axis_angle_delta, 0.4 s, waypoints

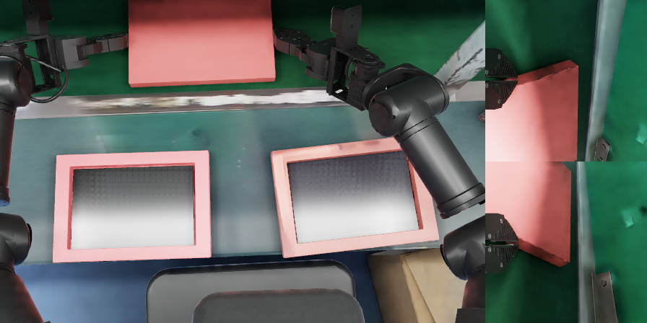R 625 -77 15, 60 58 -55, 43 -82 -39, 3. L 627 256 17, 44 -58 -68, -32 -81 49, 3. Camera 161 19 1034, 19 -1 -98, -4 -100 0

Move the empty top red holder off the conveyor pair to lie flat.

right position: -0.2 -1.1 0.4; rotation: 0.71 0.00 0.70 0.7; gripper: 0.5
left position: 0.0 1.2 0.3; rotation: -0.70 -0.21 -0.68 0.7; gripper: 0.5
